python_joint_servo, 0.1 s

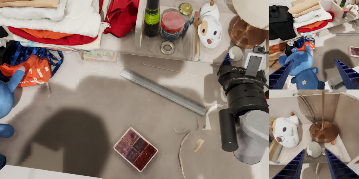R joints -43 -61 64 -107 17 54 8, 539 -244 161, 93 -1 -37, -1 -100 0, 54. L joints 65 51 68 -129 125 52 135, 247 421 343, 76 -30 -58, -36 -93 2, 103. Camera 150 2 882, 33 5 -94, 14 -99 0
right.servo_j([-0.745, -1.057, 1.118, -1.875, 0.290, 0.946, 0.137])
right.gripper.move(0.054)
left.servo_j([1.131, 0.886, 1.193, -2.251, 2.179, 0.903, 2.360])
left.gripper.move(0.103)

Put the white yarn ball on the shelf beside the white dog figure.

right.servo_j([-0.689, -1.121, 1.116, -2.031, 0.318, 1.025, 0.146])
